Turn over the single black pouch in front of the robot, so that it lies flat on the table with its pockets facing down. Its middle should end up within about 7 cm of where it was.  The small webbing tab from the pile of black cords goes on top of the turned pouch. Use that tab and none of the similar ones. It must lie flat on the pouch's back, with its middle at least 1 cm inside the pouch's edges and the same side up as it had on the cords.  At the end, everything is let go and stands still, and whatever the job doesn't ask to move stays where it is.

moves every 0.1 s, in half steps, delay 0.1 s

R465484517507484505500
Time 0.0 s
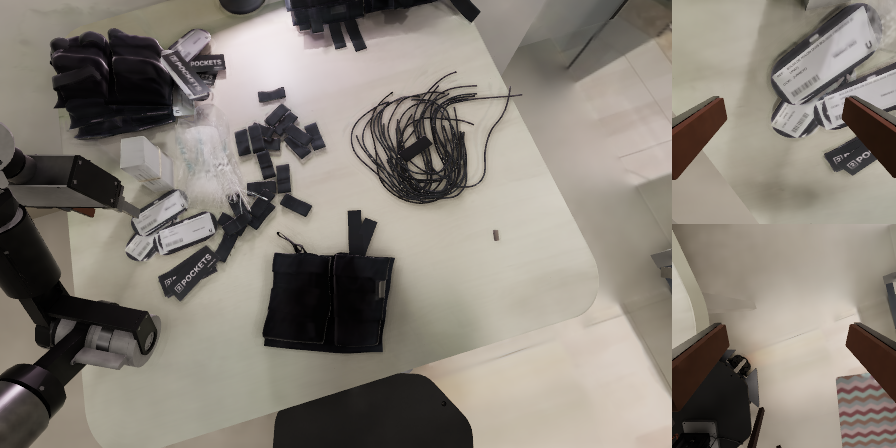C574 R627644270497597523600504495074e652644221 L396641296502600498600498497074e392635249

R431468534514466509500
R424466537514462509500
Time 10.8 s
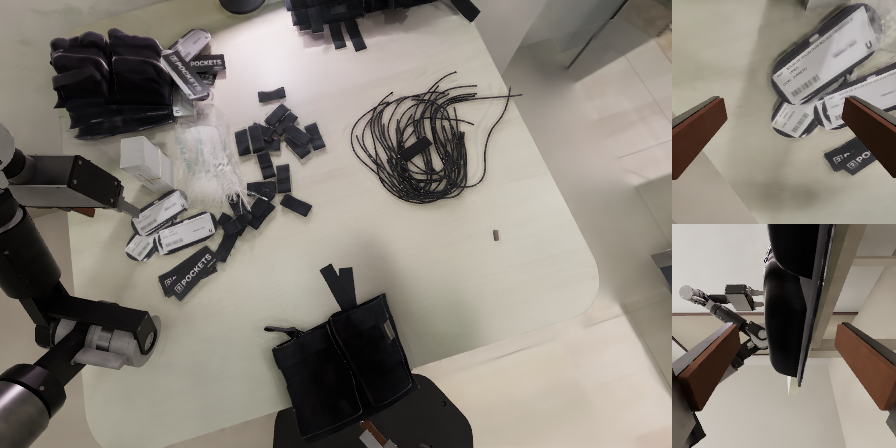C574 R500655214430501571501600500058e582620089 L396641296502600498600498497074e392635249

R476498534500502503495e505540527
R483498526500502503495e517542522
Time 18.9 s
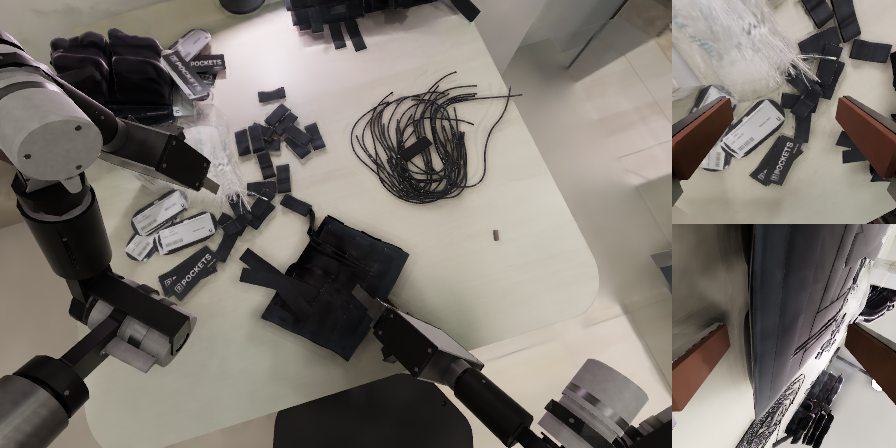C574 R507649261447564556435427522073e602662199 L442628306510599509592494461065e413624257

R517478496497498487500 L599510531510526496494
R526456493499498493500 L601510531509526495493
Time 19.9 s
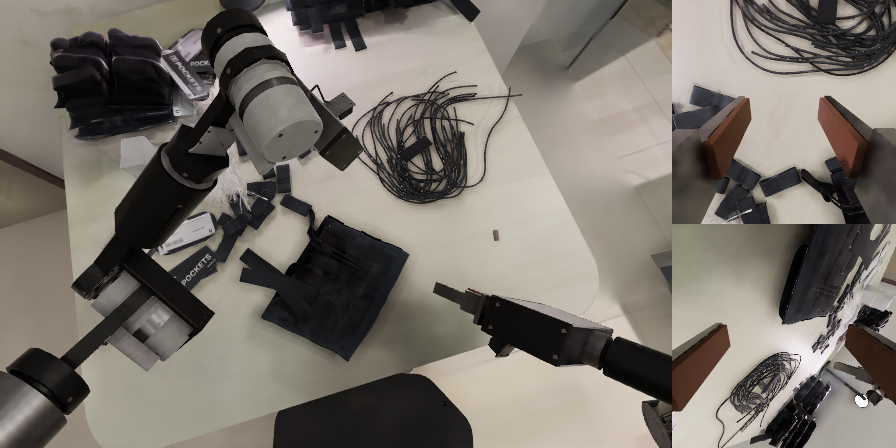C574 R539634263435567536428431499073e625655215 L498634323527595518561498420042e424609264

R597496516500474497500e603480506 L577520518504510499500
R556498509502488499500 L576524511502506499500
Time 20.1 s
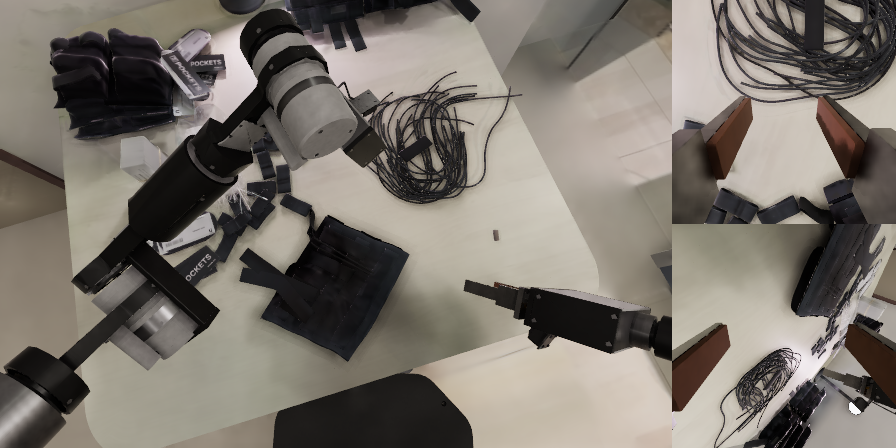C574 R550633264432567529428431491073e634654215 L507636325528594519557499418041e428606264

R513502502 L572526506e531458508
L568528505e528454508
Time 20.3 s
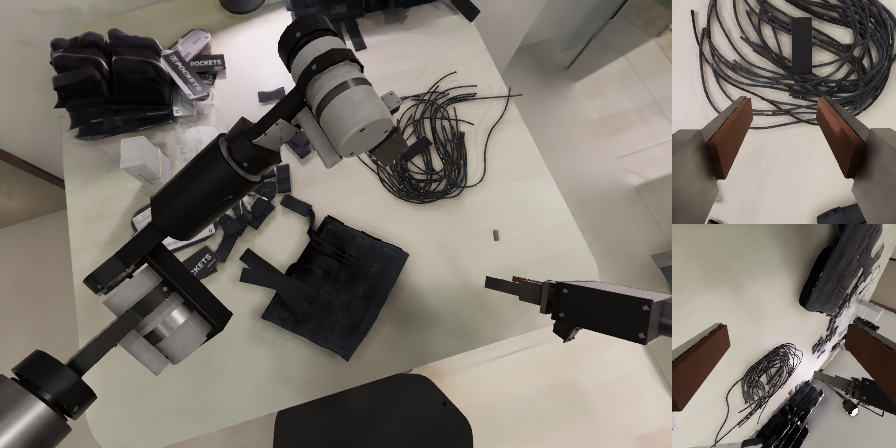C574 R551633265432567530428431491073e637653215 L516639326529594519556499417041e432602264

L560526508
L535514501
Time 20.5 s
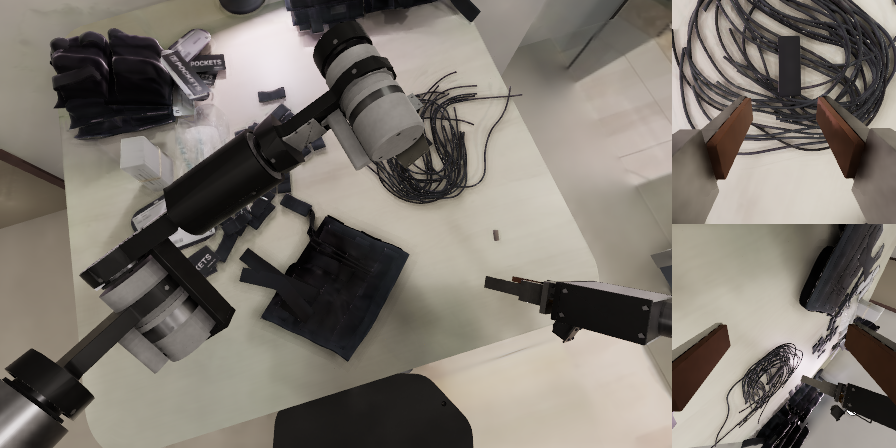C574 R551633265432567530428431491073e637653215 L522643327528594519557499418041e435598265

L506502498
hold
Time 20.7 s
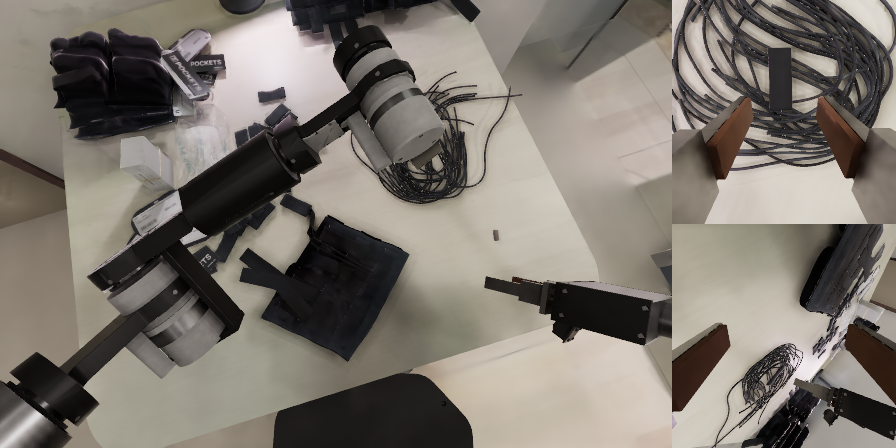C574 R551633265432567529428431491073e637653215 L523643327528594519556499417041e437597264

hold
L513520512
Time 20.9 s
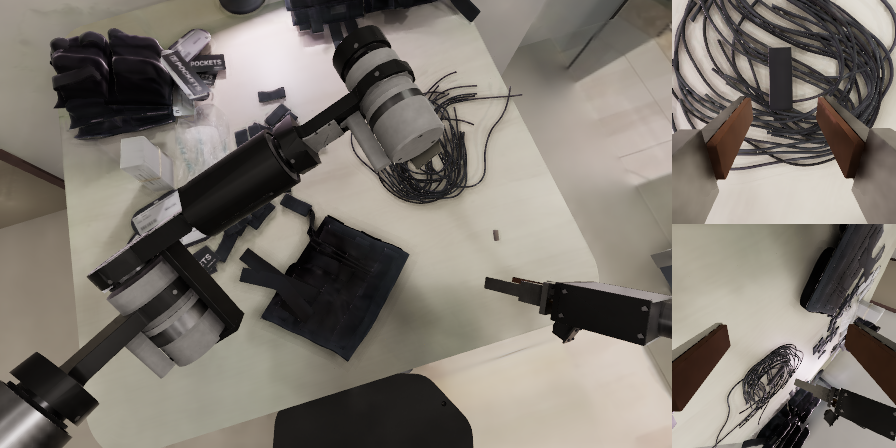C574 R551633265432567529428431491073e637653215 L523643327528594519556499417041e438597264

L528538523501498502500
L527538522
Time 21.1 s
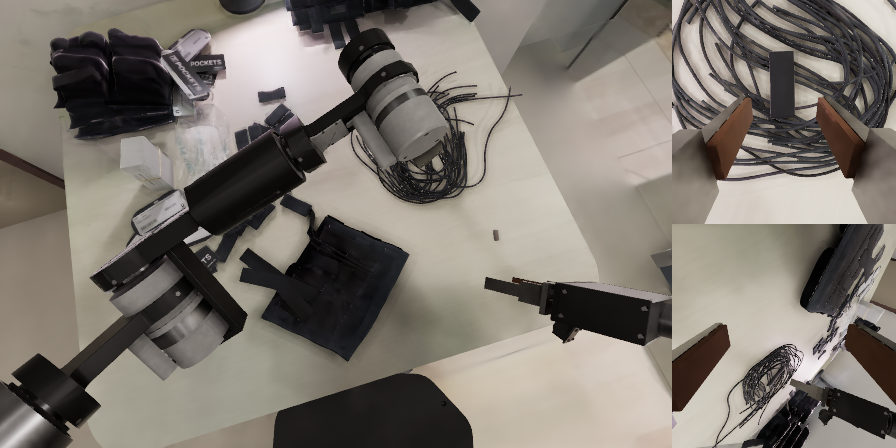C574 R551633265432567529428431491073e637653215 L526647329528594519557500418041e440595264

L523536520501496502500
L509532513
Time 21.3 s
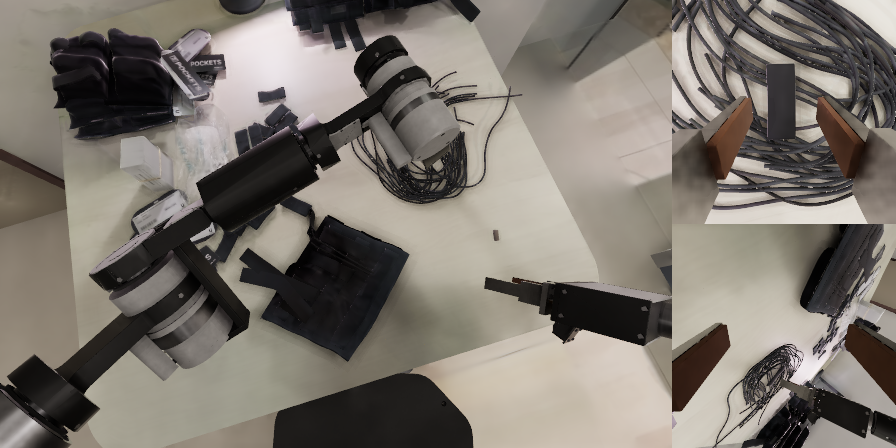C574 R551633265432567529428431491073e637653215 L529652331528594520558500419041e442590264

L498530507
L500518500
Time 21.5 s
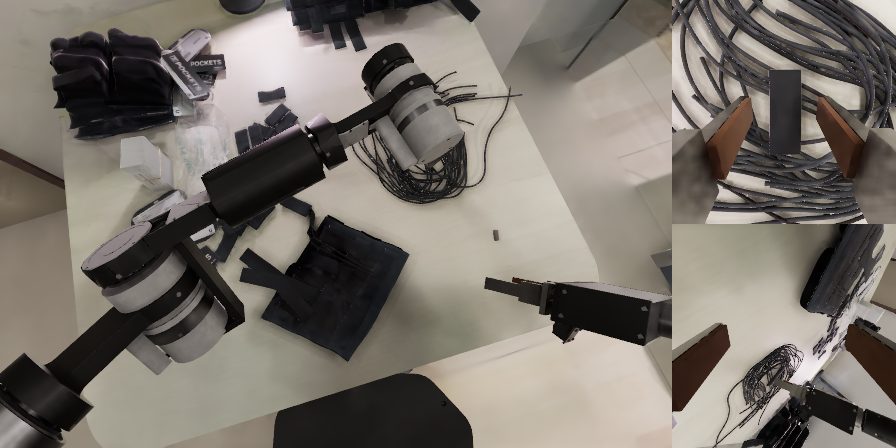C574 R551633265432567529428431491073e637653215 L529655332527594521559501419041e442588265

L499504498
hold
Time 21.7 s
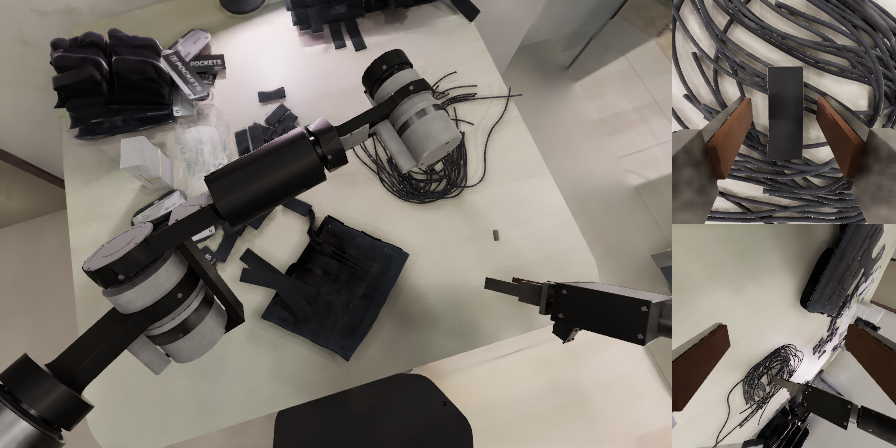C574 R551633265432567529428431491073e637653215 L529655332527594521559501419041e442589265

hold
hold
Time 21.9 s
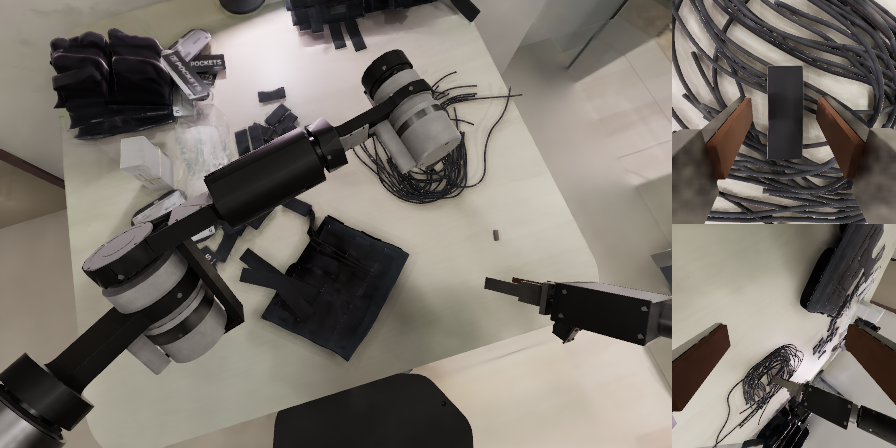C574 R551633265432567529428431491073e637653215 L529655332527594520559501419041e442589265

L500502500
L500504500
L500504500
L500504500
